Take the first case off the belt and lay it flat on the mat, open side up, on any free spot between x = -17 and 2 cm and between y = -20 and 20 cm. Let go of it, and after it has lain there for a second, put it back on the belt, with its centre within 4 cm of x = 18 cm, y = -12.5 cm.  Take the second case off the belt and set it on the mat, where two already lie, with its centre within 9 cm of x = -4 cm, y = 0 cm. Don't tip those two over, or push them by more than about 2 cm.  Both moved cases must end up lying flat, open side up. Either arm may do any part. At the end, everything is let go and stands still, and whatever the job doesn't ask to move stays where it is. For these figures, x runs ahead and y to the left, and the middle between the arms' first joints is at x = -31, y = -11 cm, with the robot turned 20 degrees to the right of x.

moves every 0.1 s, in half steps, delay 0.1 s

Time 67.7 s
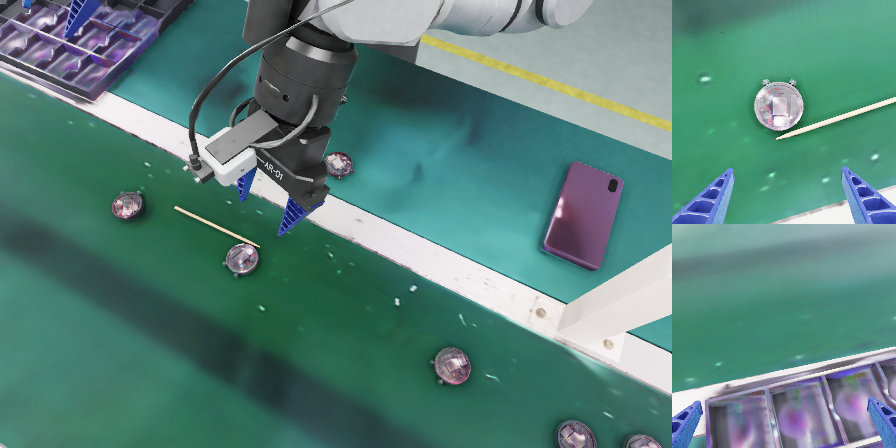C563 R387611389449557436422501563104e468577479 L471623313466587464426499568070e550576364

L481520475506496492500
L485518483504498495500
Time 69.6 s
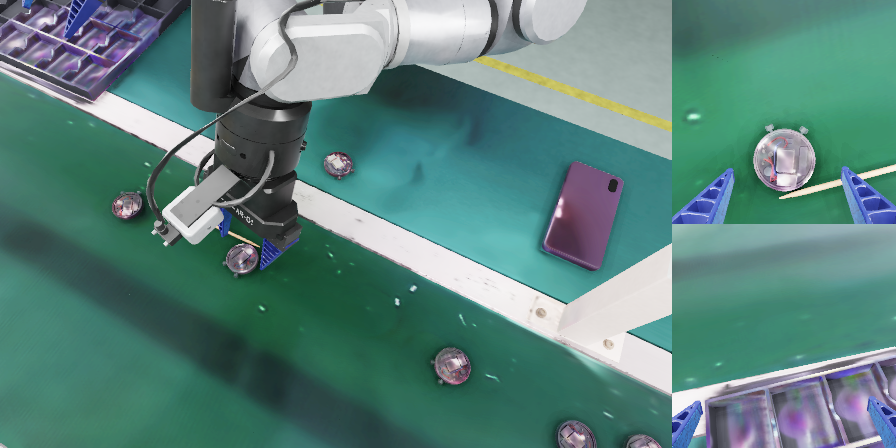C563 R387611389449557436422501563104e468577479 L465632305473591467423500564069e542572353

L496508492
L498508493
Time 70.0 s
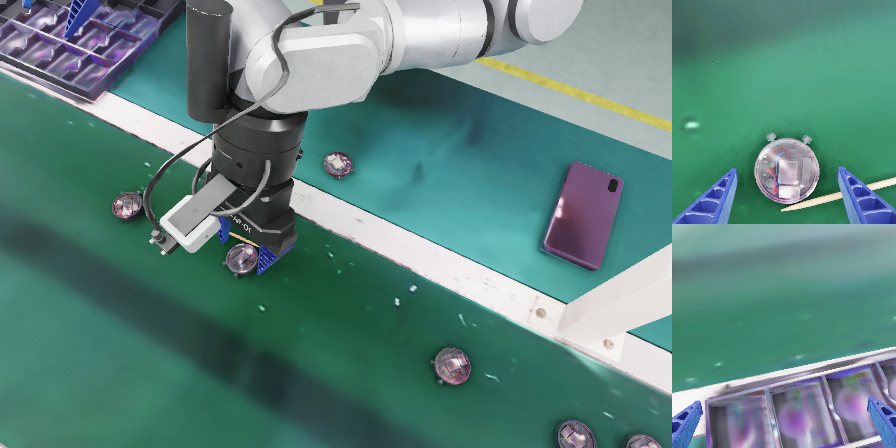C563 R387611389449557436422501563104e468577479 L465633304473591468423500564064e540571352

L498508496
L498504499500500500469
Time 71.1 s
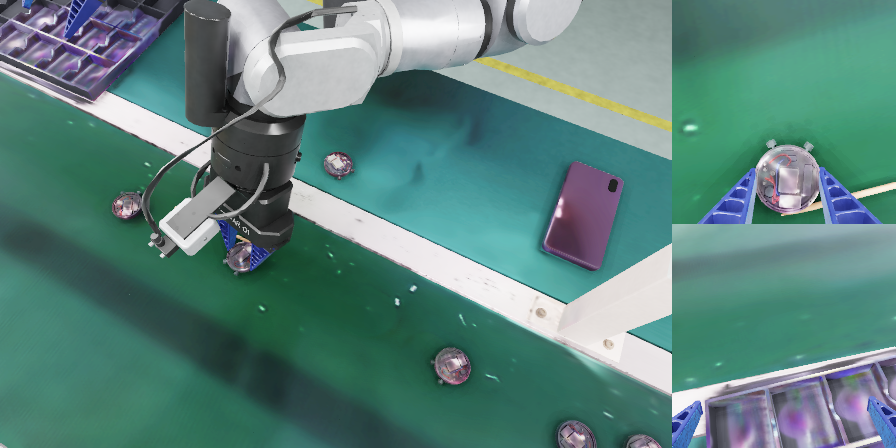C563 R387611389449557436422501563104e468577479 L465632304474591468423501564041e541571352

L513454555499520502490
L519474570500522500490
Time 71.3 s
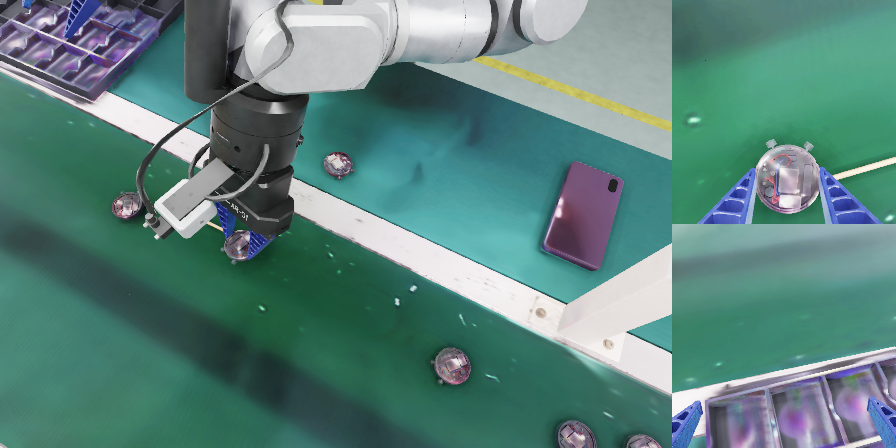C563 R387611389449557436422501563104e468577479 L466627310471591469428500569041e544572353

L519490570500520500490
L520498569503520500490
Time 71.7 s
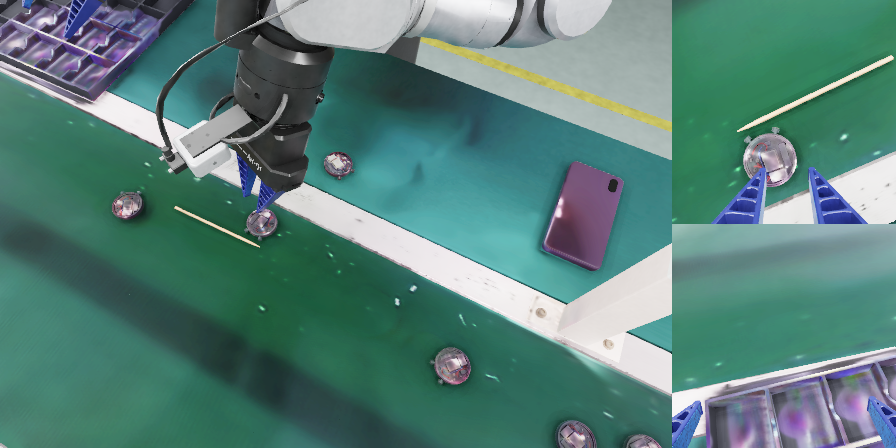C563 R387611389449557436422501563104e468577479 L469625323466590474439500579029e552573357

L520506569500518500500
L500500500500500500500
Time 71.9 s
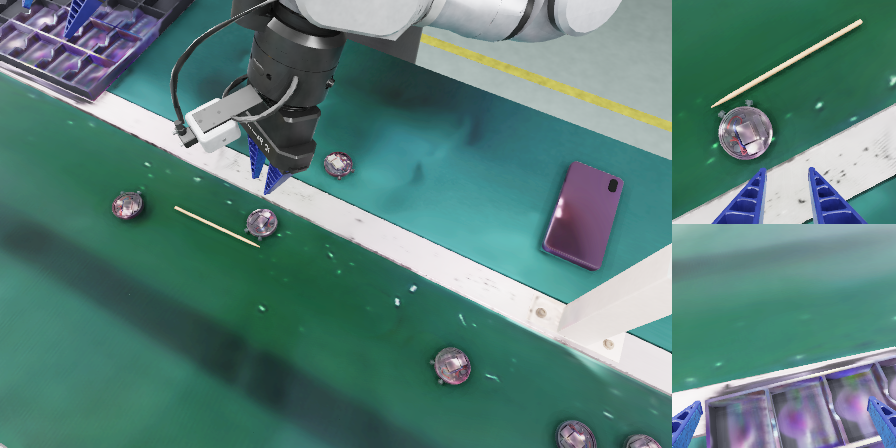C563 R387611389449557436422501563104e468577479 L471626329465591476443500582029e554574359

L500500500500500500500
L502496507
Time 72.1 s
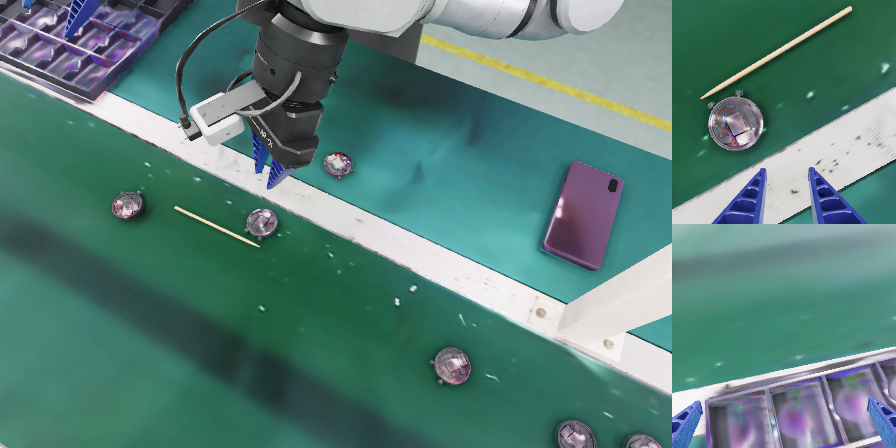C563 R387611389449557436422501563104e468577479 L471626329465591476444500583029e555574359

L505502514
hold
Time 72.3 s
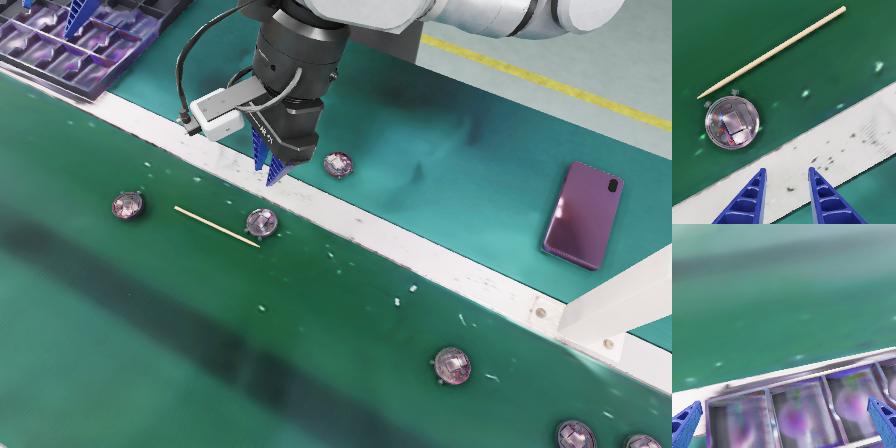C563 R387611389449557436422501563104e468577479 L471626331464590477445500583029e555574360

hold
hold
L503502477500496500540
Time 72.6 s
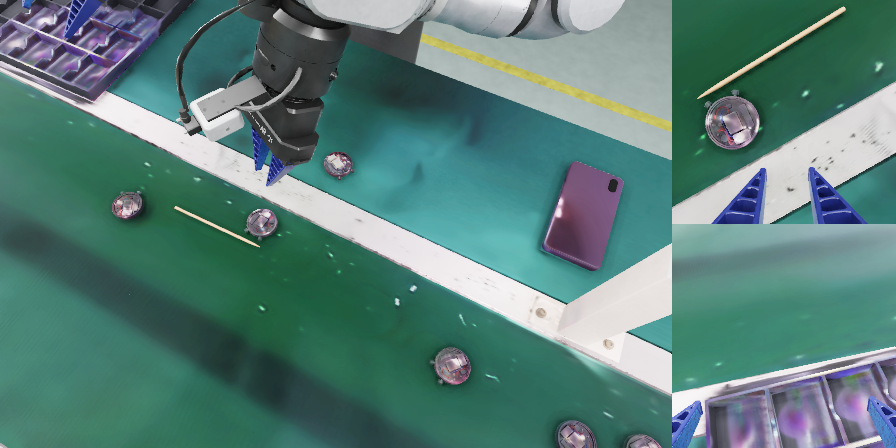C563 R387611389449557436422501563104e468577479 L471626331464590477445500583029e556574360

L504504455500494500540
L501510446498492499527
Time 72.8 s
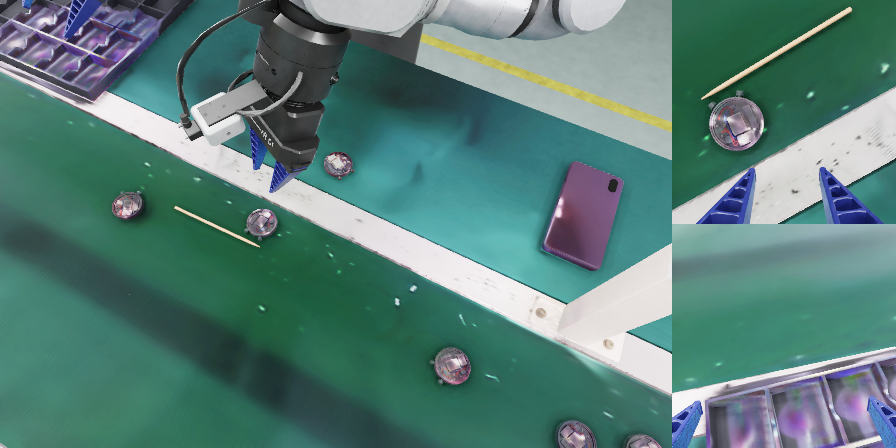C563 R387611389449557436422501563104e468577479 L471626328465591476444499583052e555573359

L500516454498492499507
L498516463
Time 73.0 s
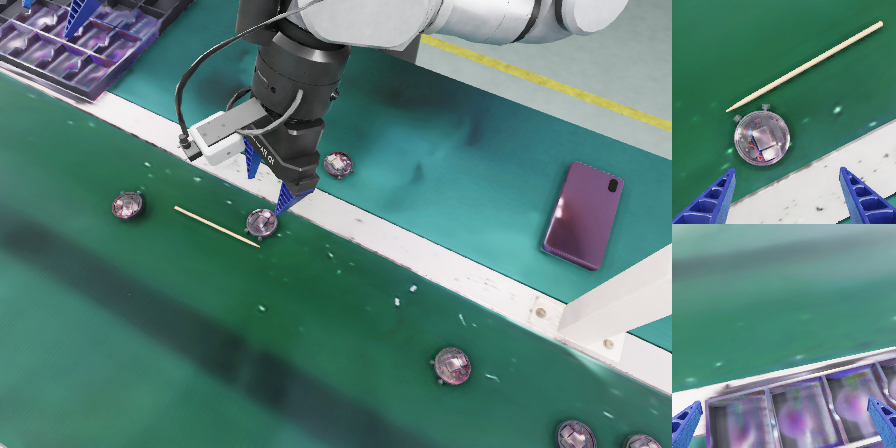C563 R387611389449557436422501563104e468577479 L471628323466591475441500581068e555573357

L499512474500496500500
L498514483
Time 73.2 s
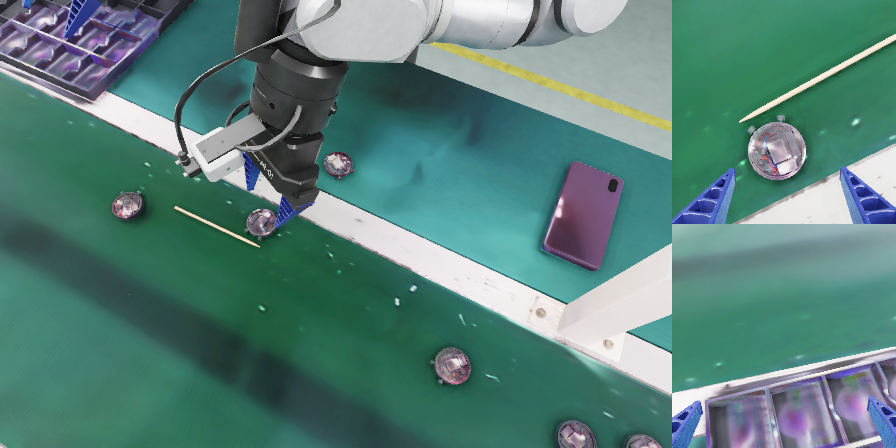C563 R387611389449557436422501563104e468577479 L471630319466591474440501580069e554573356

L496516489
L496514492
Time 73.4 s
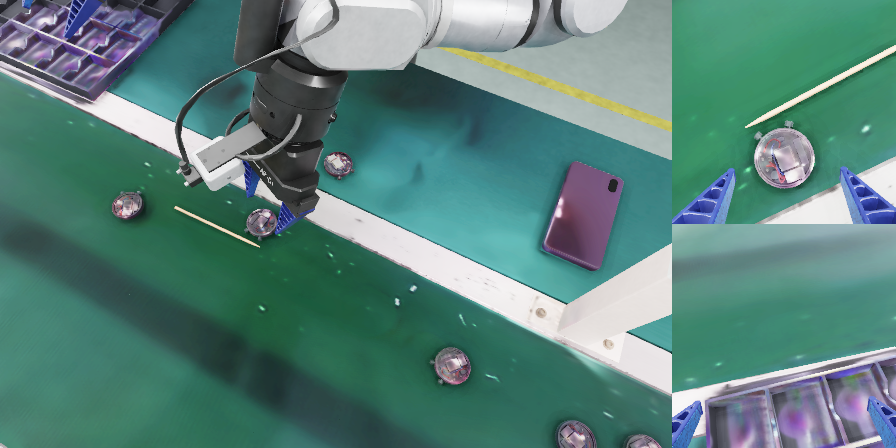C563 R387611389449557436422501563104e468577479 L471631318466591474439500580069e553573356

L496510492500498500500
L496508495
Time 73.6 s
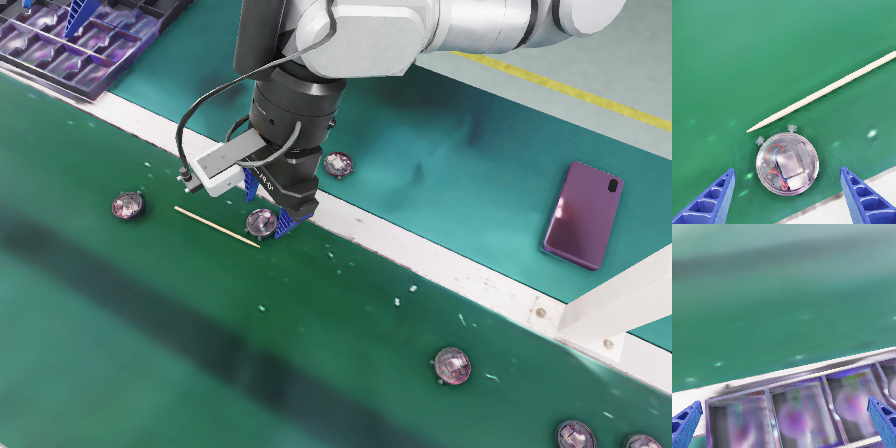C563 R387611389449557436422501563104e468577479 L471632318467591474439500579069e553573356

L495508496500498500489
L495508496500498500489
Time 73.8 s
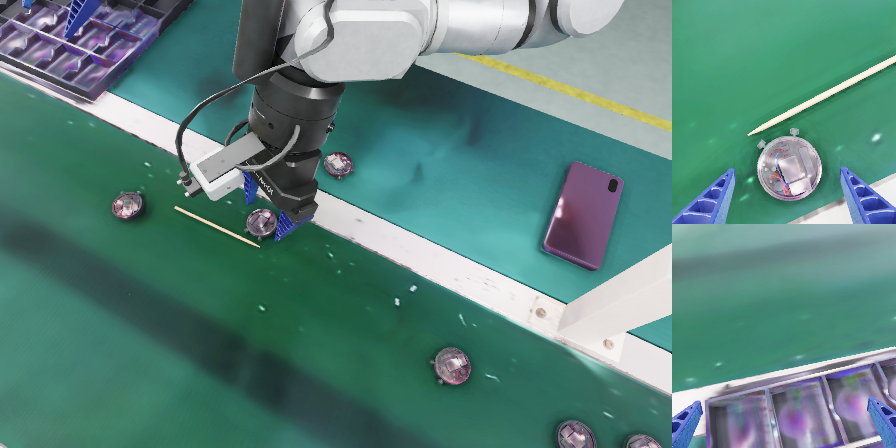C563 R387611389449557436422501563104e468577479 L471633317467591474439500579067e553573356

L494508498500500500494
L495506496
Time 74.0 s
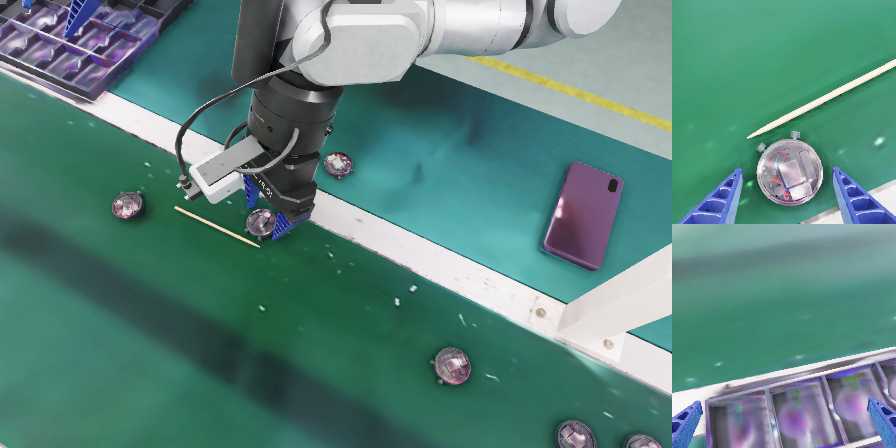C563 R387611389449557436422501563104e468577479 L470634317467591474438500579059e552573356

L497504498500500500469
L498500499500500500469
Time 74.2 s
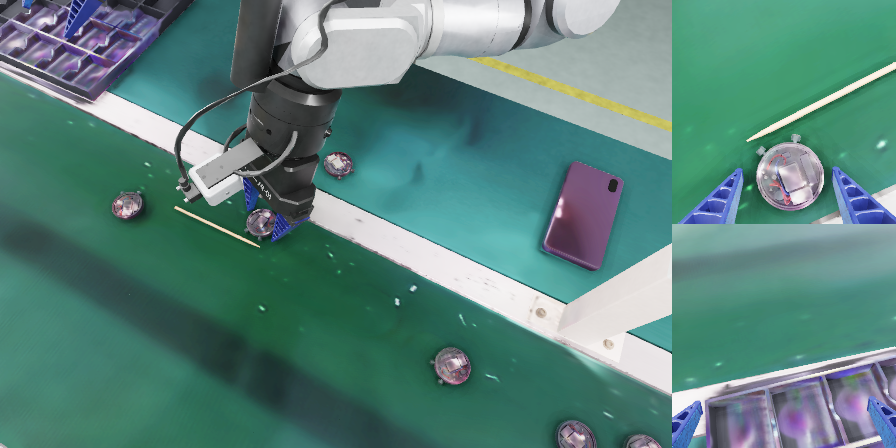C563 R387611389449557436422501563104e468577479 L470635317467591474438501579052e552573356

L497500500500500500482
L497500500500500500488
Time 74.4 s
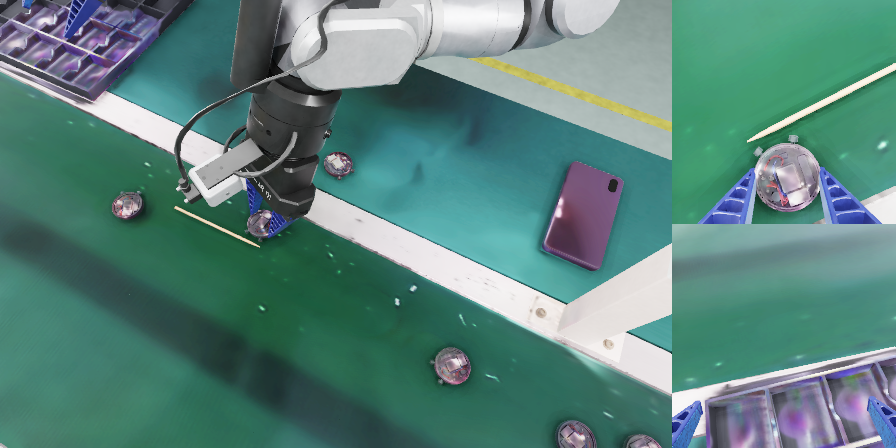C563 R387611389449557436422501563104e468577479 L470635317467591474438501579041e552573356

L497500500500500500488
L500500500500500500488
hold
L502484501
L500470503
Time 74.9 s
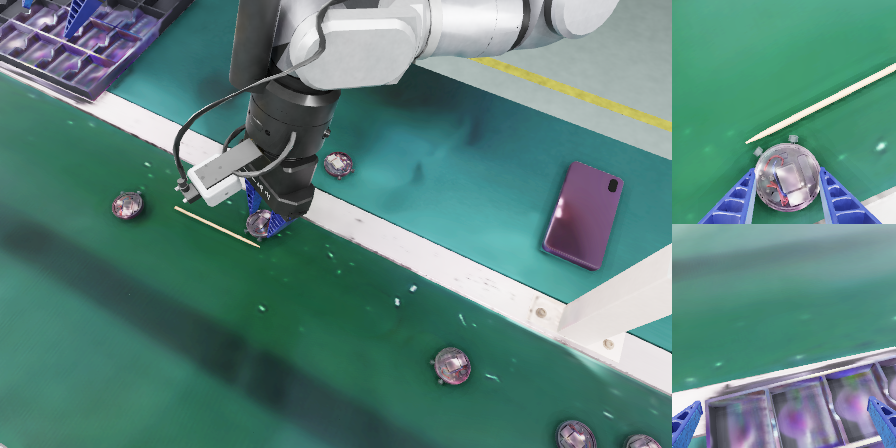C563 R387611389449557436422501563104e468577479 L470634317468591474438501579041e552573356

L503456525499506502490
L509450547499510502490
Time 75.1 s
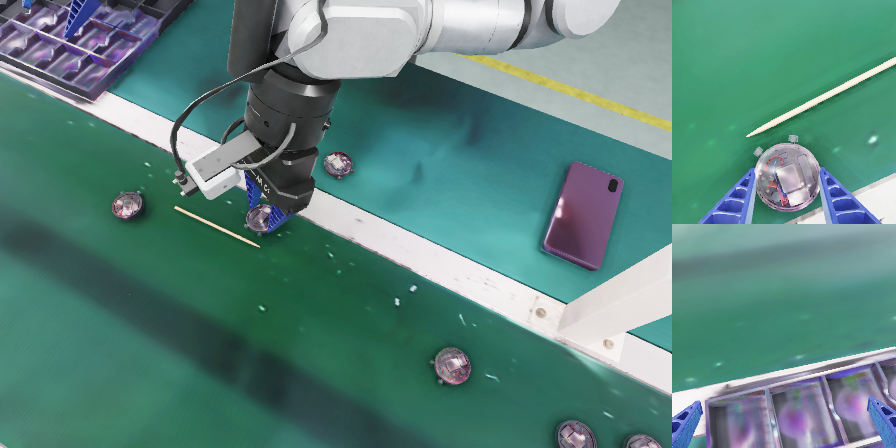C563 R387611389449557436422501563104e468577479 L470629319467591474440501580041e553573356

L514472567502512501490
L514492571502512501490
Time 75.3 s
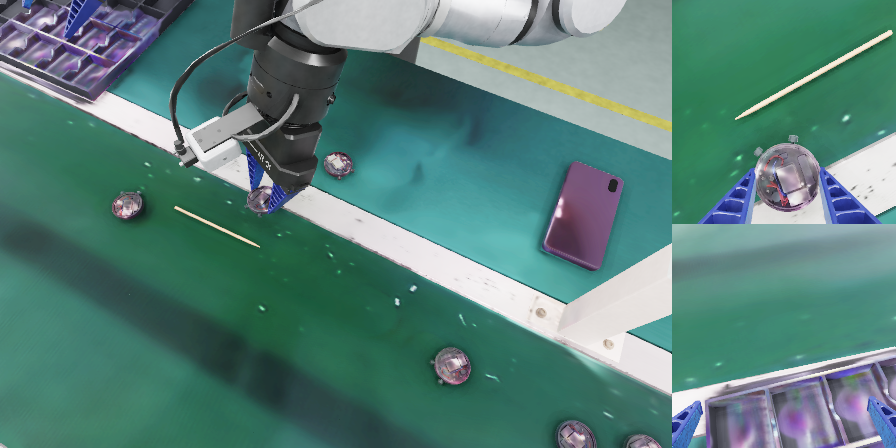C563 R387611389449557436422501563104e468577479 L471626324466591475442501582041e554573357

L517500566501510498490
L514504567500508500490
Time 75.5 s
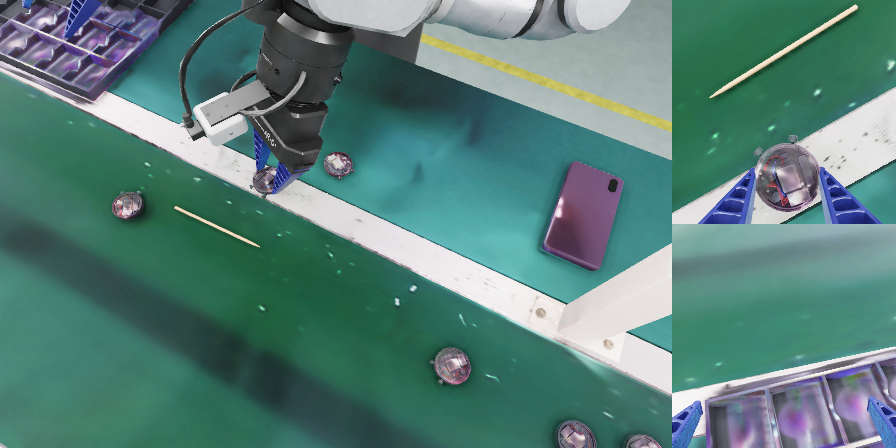C563 R387611389449557436422501563104e468577479 L473626330465591476446501584041e557573360

L514510567500508500490
L514512564503508500490
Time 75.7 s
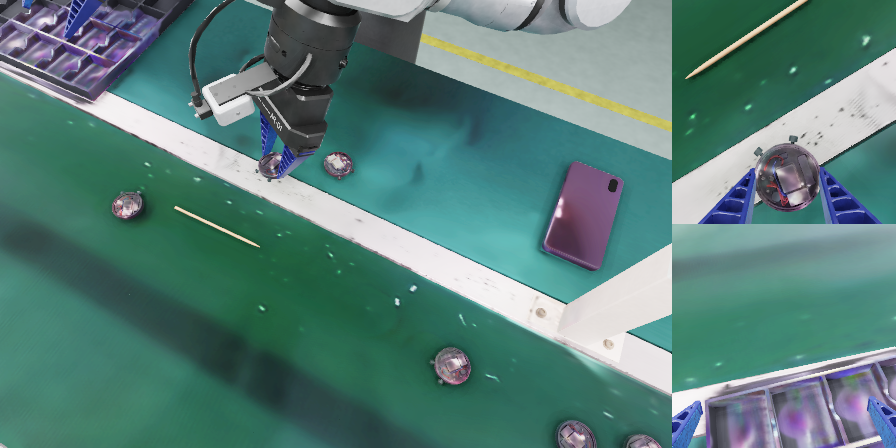C563 R387611389449557436422501563104e468577479 L474626337464591477448501585041e559574362

L509506537
L506508528
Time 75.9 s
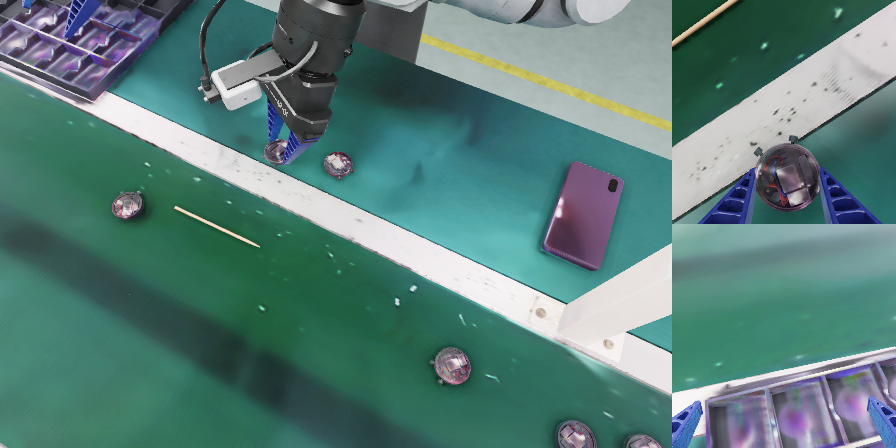C563 R387611389449557436422501563104e468577479 L475627342464591479450501587041e561574365

L505512529
L507514533
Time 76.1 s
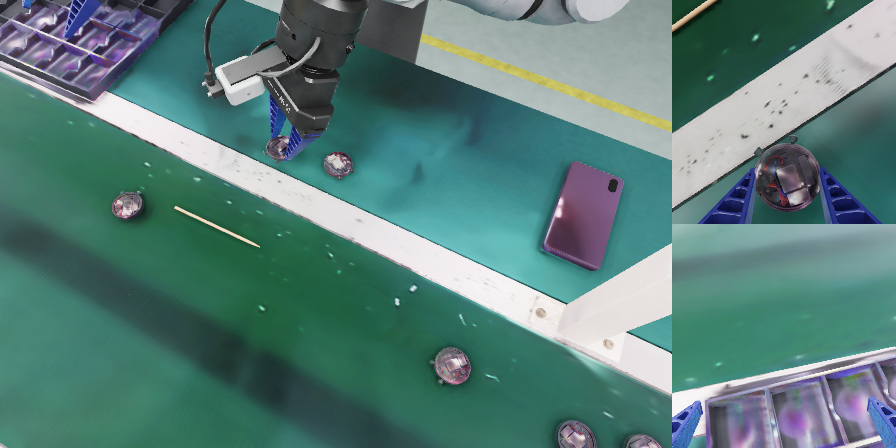C563 R387611389449557436422501563104e468577479 L476628345464591478450501587041e562574366

L506510525
L505506514
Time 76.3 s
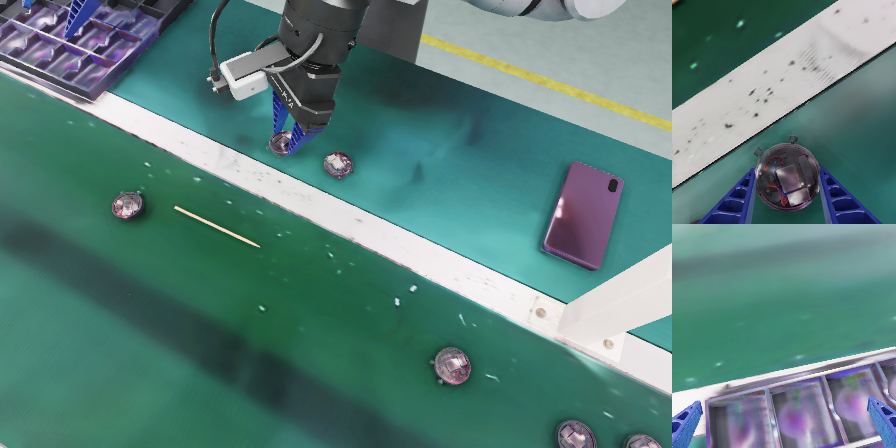C563 R387611389449557436422501563104e468577479 L476629348464591479450501587041e563575368

L503506510
L503508510
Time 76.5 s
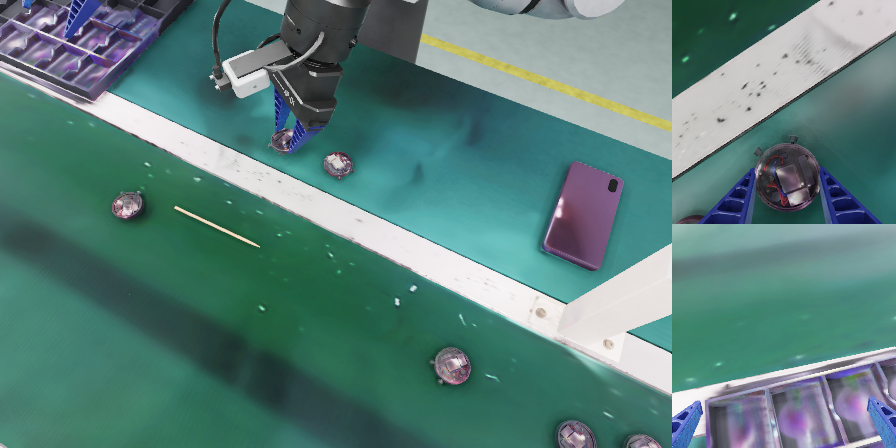C563 R387611389449557436422501563104e468577479 L477630349464591479450500587041e563575369

L504510511
L504512508
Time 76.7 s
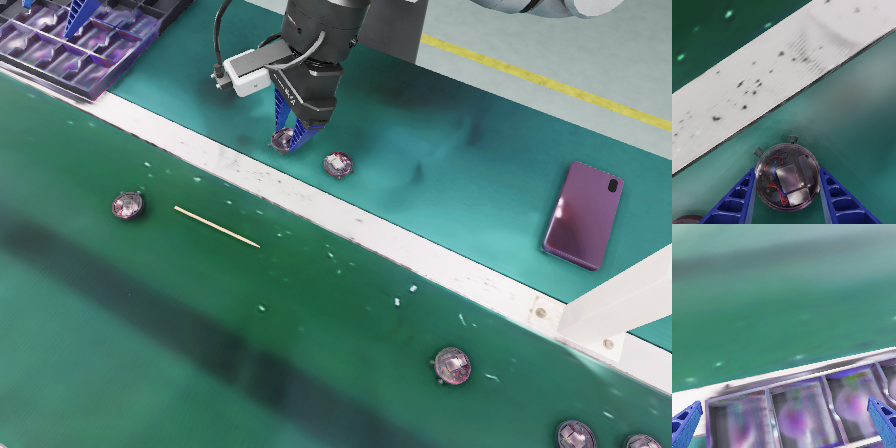C563 R387611389449557436422501563104e468577479 L477630350464591479450500587041e564575370

L502508507
L502508507
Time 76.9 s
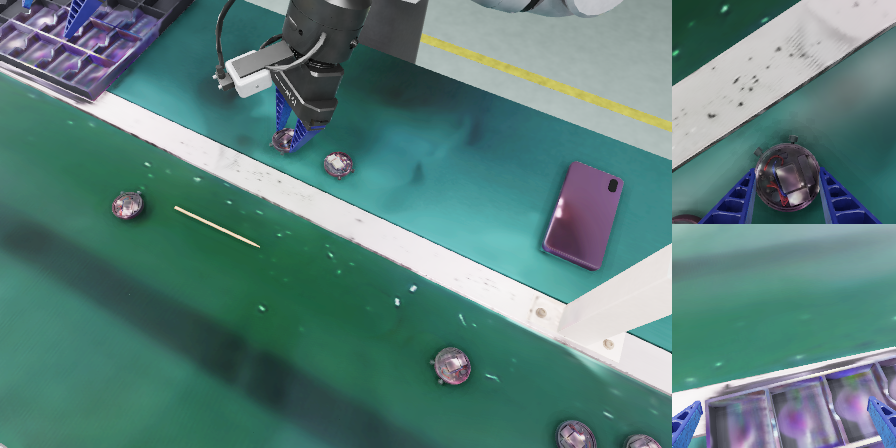C563 R387611389449557436422501563104e468577479 L477631350464591479450500587041e564575370

L504512505
L505510504
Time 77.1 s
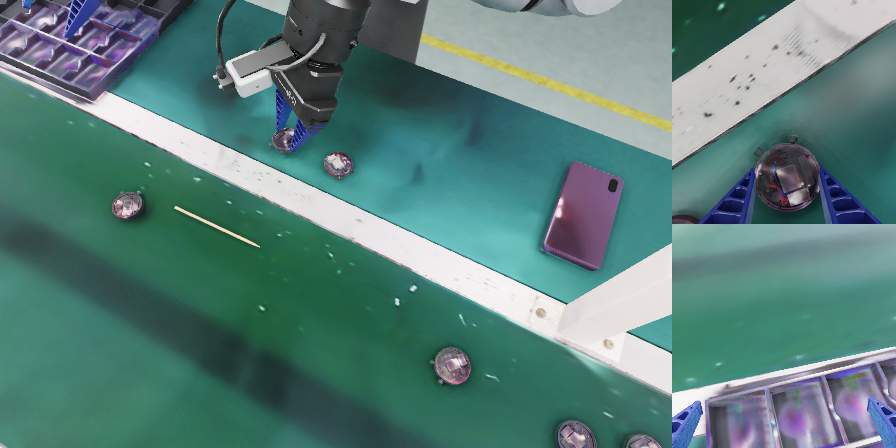C563 R387611389449557436422501563104e468577479 L477632351463591479450500587041e564575371

L503506502
hold
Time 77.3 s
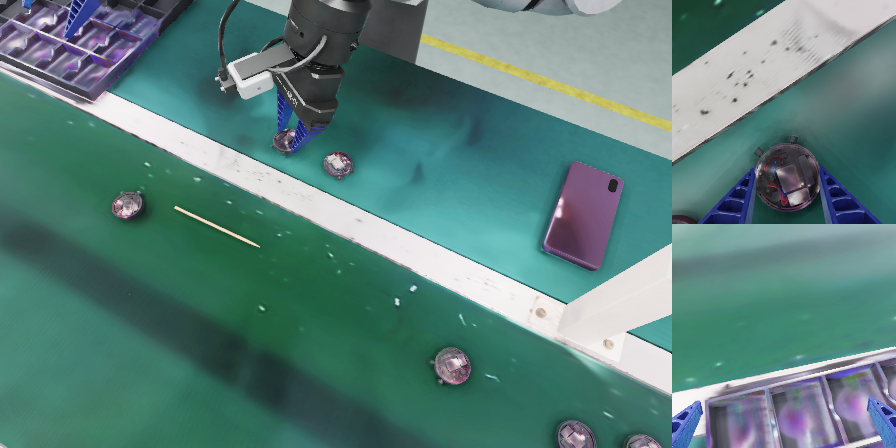C563 R387611389449557436422501563104e468577479 L477633351464591479450500587041e564575371

hold
hold
L502502501500500500524
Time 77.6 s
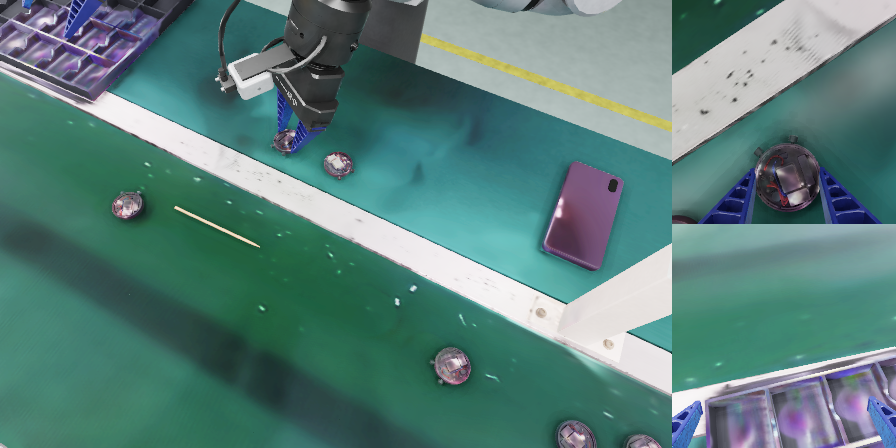C563 R387611389449557436422501563104e468577479 L477633351464591479450500587041e565575371

L502502501500500500524
L500502500500500500516
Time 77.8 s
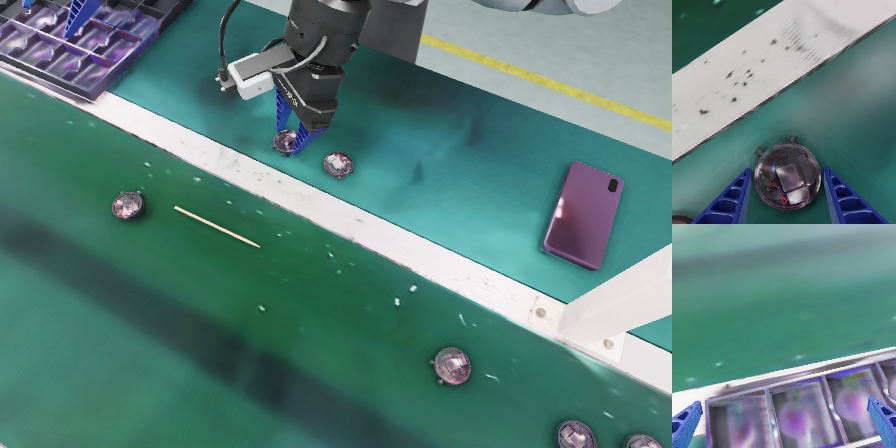C563 R387611389449557436422501563104e468577479 L477633351464591479450500587055e565575371

hold
hold
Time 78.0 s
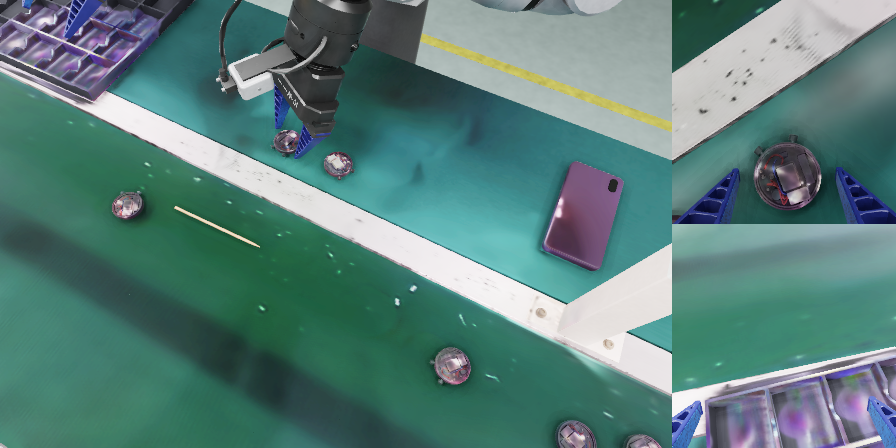C563 R387611389449557436422501563104e468577479 L477633351464591479450500587063e565575371

hold
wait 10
L500500500500500500464
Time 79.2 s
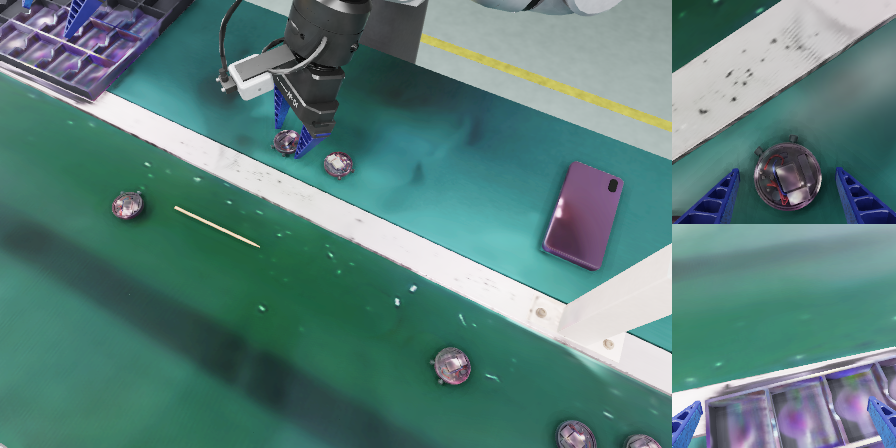C563 R387611389449557436422501563104e468577479 L477633351464591479450500587063e565575371

L500500500500500500464
L500500500500500500478
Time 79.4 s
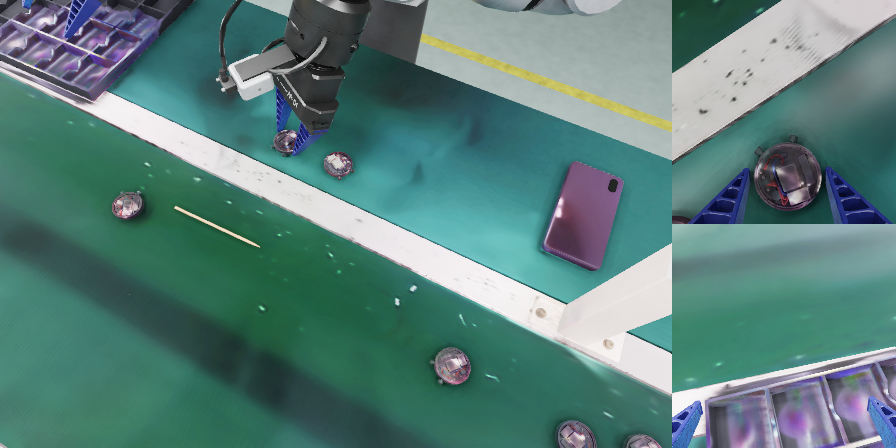C563 R387611389449557436422501563104e468577479 L477633351464591479450500587041e565575371

L500500500500500500488
L500500500500500500488
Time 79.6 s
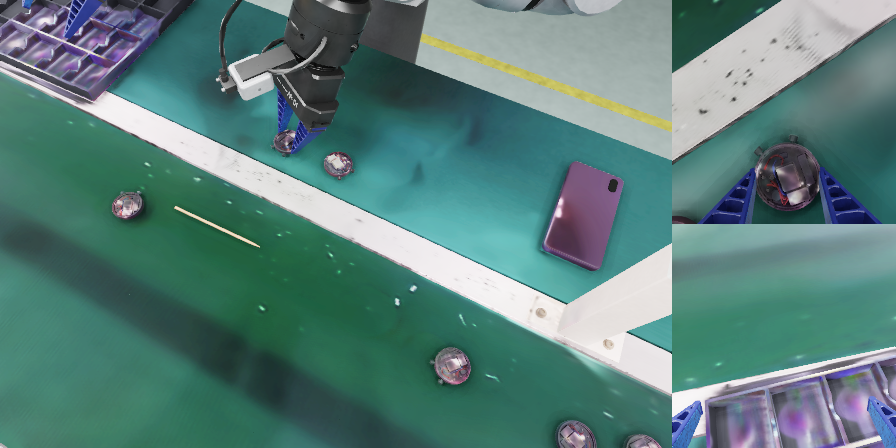C563 R387611389449557436422501563104e468577479 L477633351464591479450500587041e564575371

L500500500500500500488
L495488494
L488476486
L468470466
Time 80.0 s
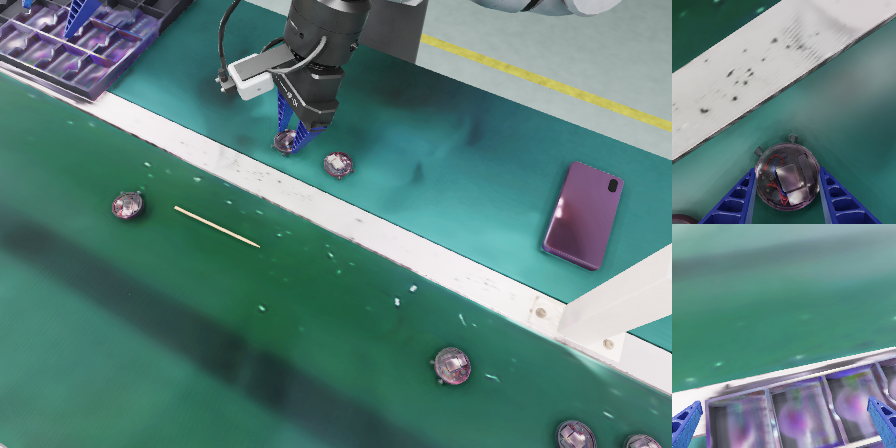C563 R387611389449557436422501563104e468577479 L477632351464591479450500587041e563575370

L455474450
L463480454
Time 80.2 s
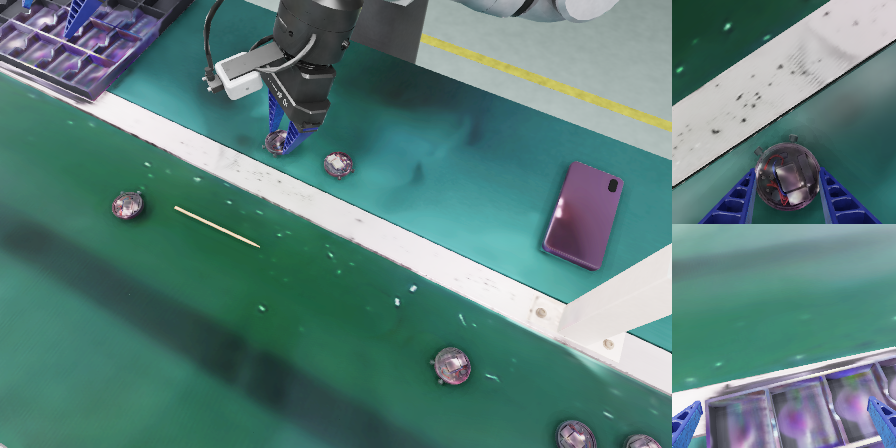C563 R387611389449557436422501563104e468577479 L473629347464591479451500587041e560575367

L464488455
L458492450
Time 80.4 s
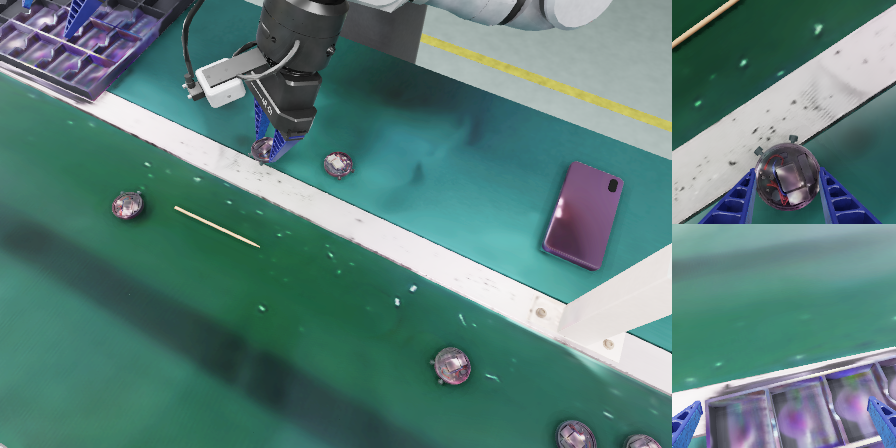C563 R387611389449557436422501563104e468577479 L469628343464591479451500587041e555575364

L454490445
L454494445
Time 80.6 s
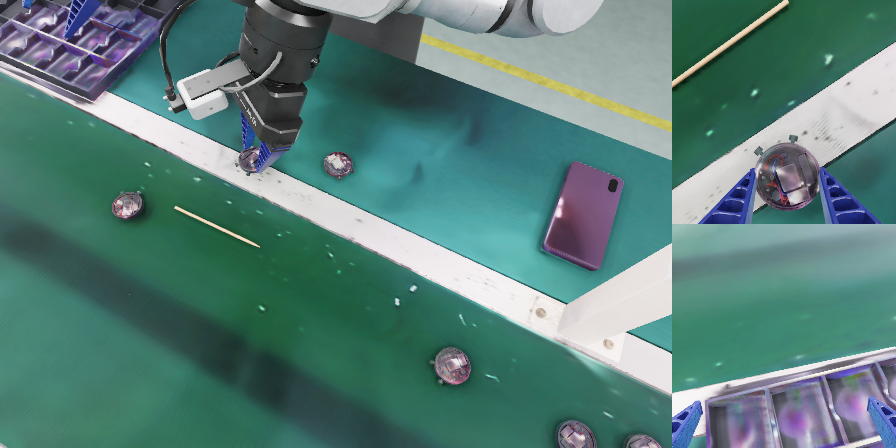C563 R387611389449557436422501563104e468577479 L465627337464591479451500587041e551575361

L453498443
L456500446
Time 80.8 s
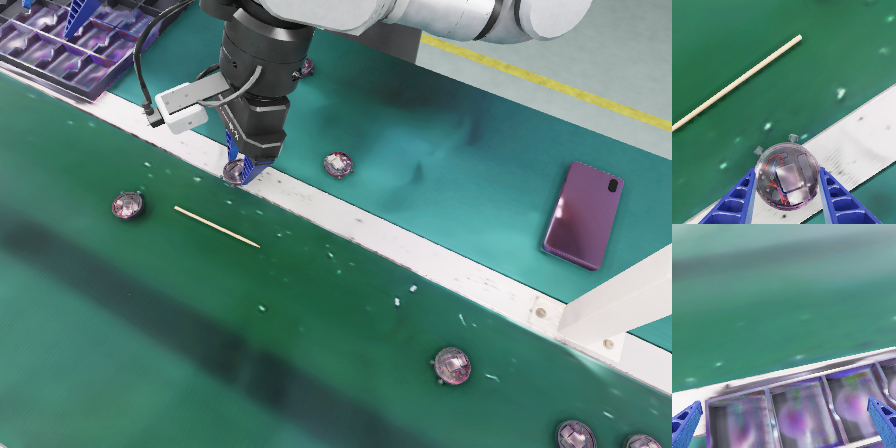C563 R387611389449557436422501563104e468577479 L460627332464591479451500587041e546574358

L456504446
L454508445e455480463
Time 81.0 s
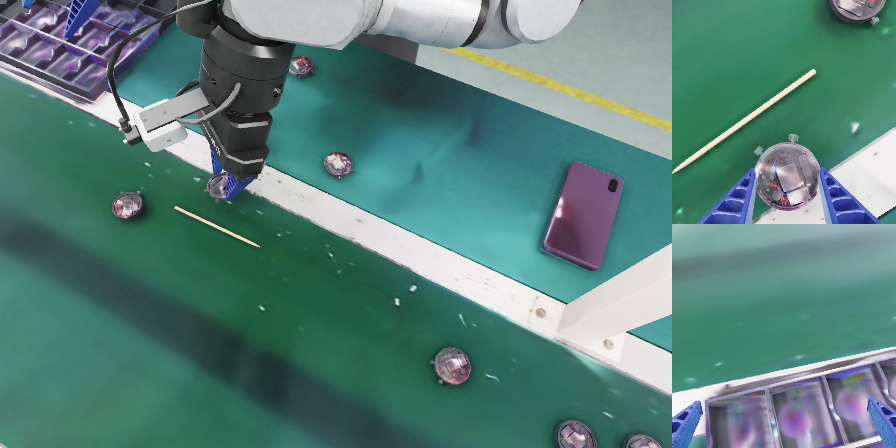C563 R387611389449557436422501563104e468577479 L456627326464591479451500587041e541573354

L459506448e458478466
L477504467
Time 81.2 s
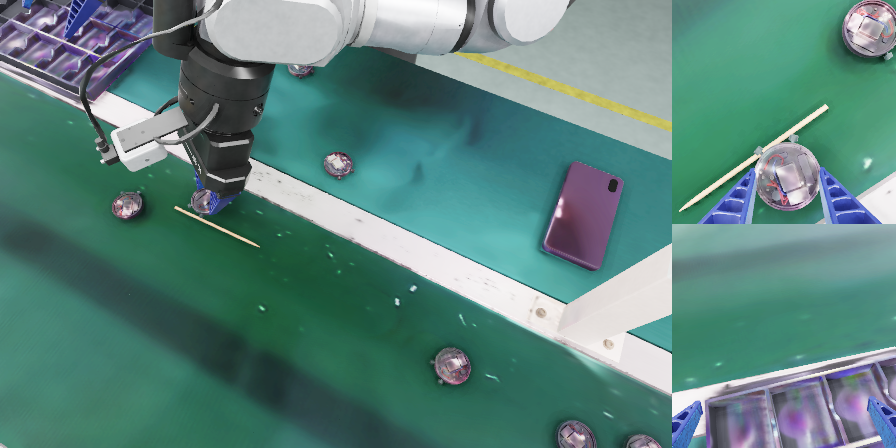C563 R387611389449557436422501563104e468577479 L450628320464591479450500587041e536570351

L480508477
L478510476
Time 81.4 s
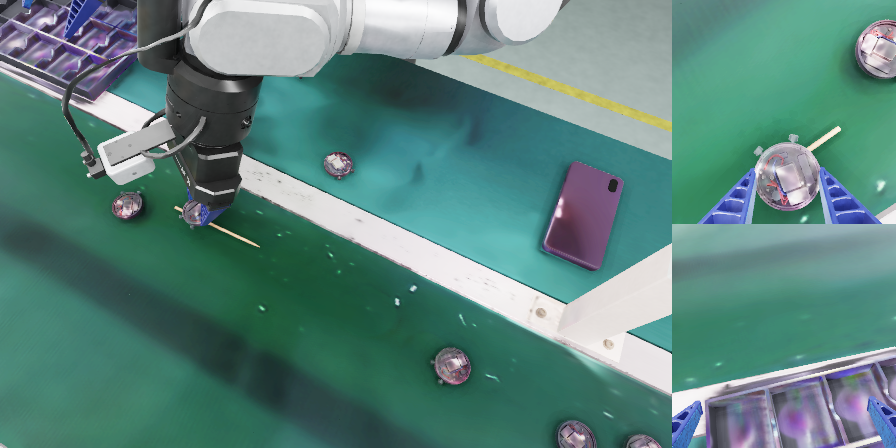C563 R387611389449557436422501563104e468577479 L448629318464591479451501587041e533569349

L479508474
L483508479
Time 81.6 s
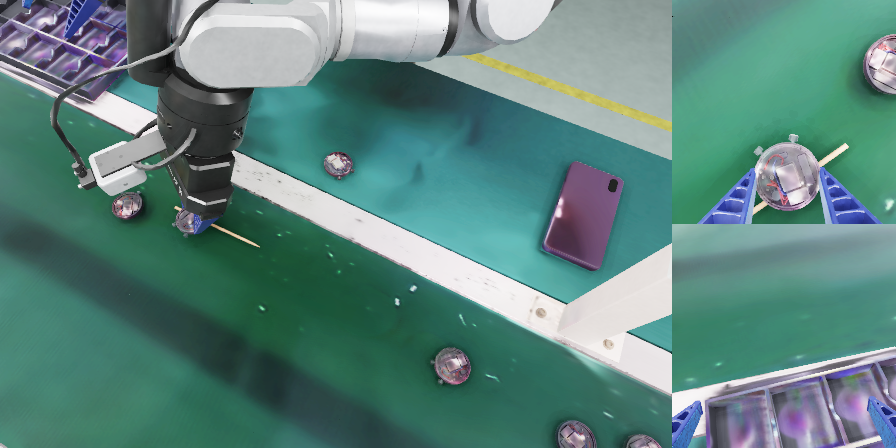C563 R387611389449557436422501563104e468577479 L446631315464591479450501587041e531568348

L489504489
L492504491
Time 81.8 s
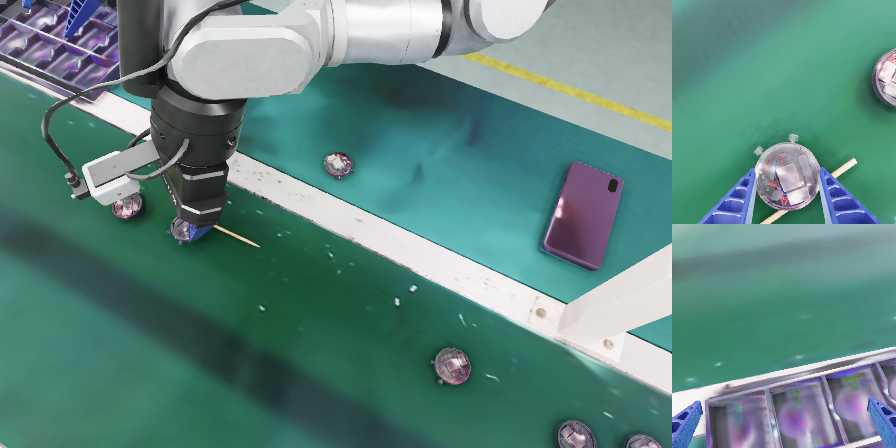C563 R387611389449557436422501563104e468577479 L445631314464591479450501587041e530568348

L492506491
L492506491
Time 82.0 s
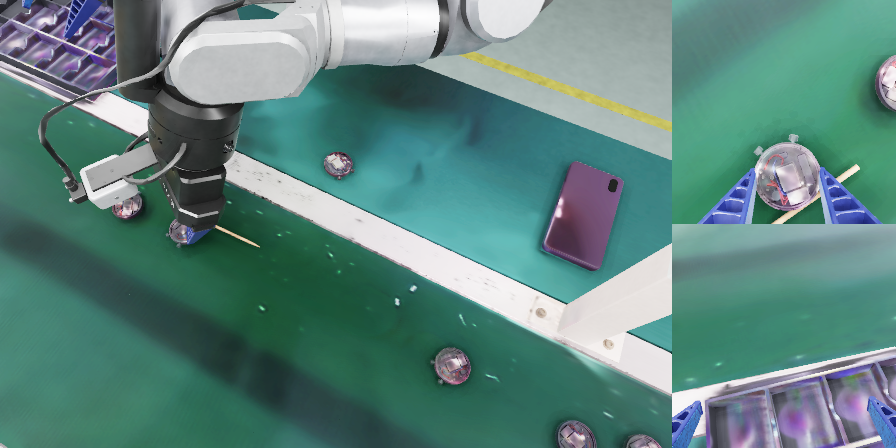C563 R387611389449557436422501563104e468577479 L444632313464591479450501587041e529567348

L492506494
L494504495
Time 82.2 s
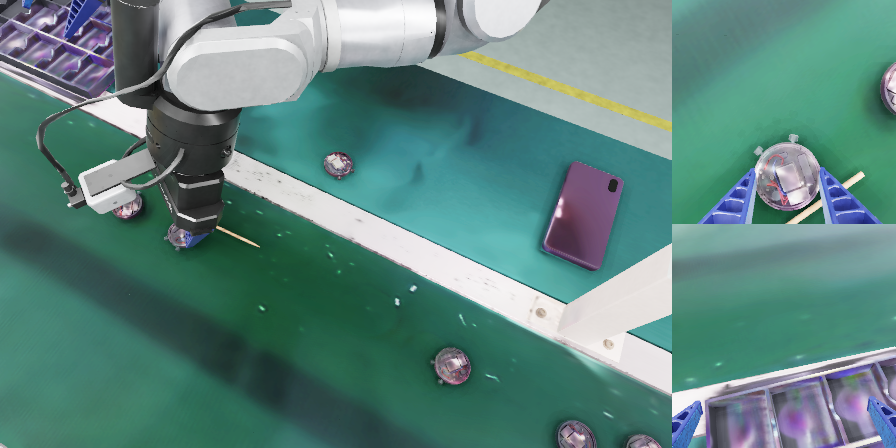C563 R387611389449557436422501563104e468577479 L444633312464591479450501587041e528567348

L495504496e499492489
L495506496e499492489
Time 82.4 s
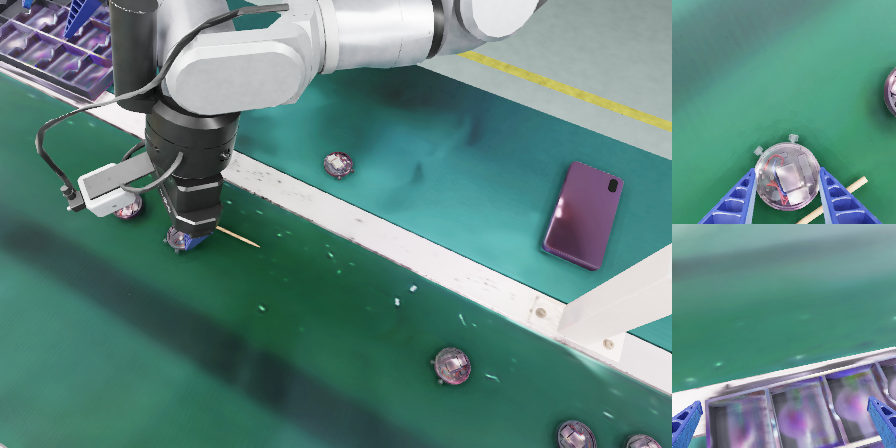C563 R387611389449557436422501563104e468577479 L443633312464591479450500587041e528567347

L498506496
hold
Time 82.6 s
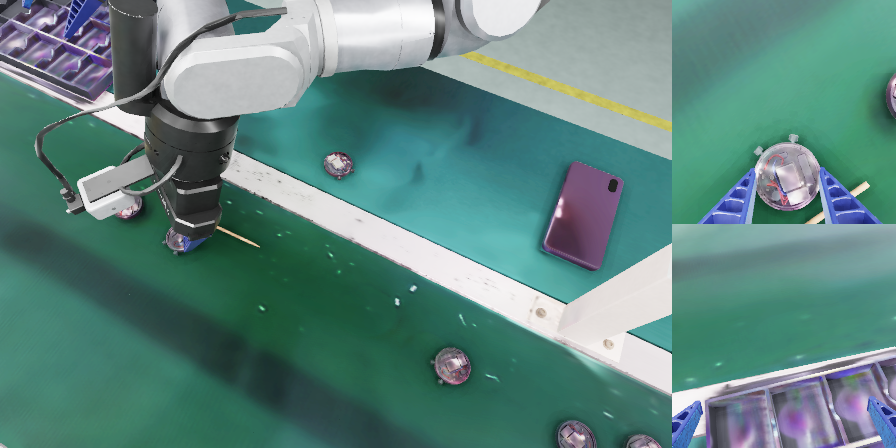C563 R387611389449557436422501563104e468577479 L443635311464591479450501587041e528566346

hold
hold
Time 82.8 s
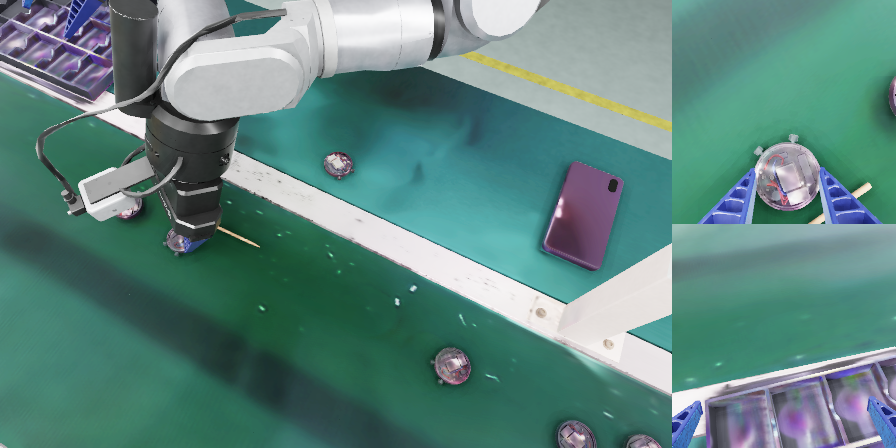C563 R387611389449557436422501563104e468577479 L443635311464591479450501587041e528566346

hold
L498500499500500500520
L498500499500500500520
